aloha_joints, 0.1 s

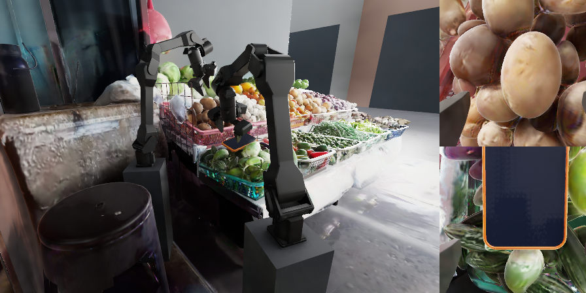R joints 0 107 89 -51 12 64, 238 56 121, 35 22 -91, -4 -97 -25, 86. L joints 44 97 114 -83 -2 70, 365 321 280, 41 4 -91, -85 -35 -40, 78. Camera -388 -464 343, 70 64 -32, 67 -74 -1
[0.761, 1.688, 1.997, -1.456, -0.030, 1.226, 0.91, 0.003, 1.864, 1.562, -0.894, 0.207, 1.121, 1.00]

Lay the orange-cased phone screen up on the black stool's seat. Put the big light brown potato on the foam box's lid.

[0.757, 1.731, 1.999, -1.471, -0.037, 1.205, 0.92, -0.004, 1.875, 1.528, -0.846, 0.197, 1.110, 1.00]
